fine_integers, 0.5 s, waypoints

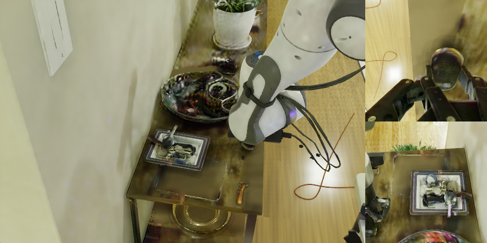R 408 -426 20, -1 -31 -95, 100 0 -1, 40. Camera 448 501 803, 13 -77 -62, -99 -17 0
40828,-42618,2019,20581,20577,-3346,3957

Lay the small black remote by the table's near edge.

41208,-43138,1641,20419,20544,-3195,17
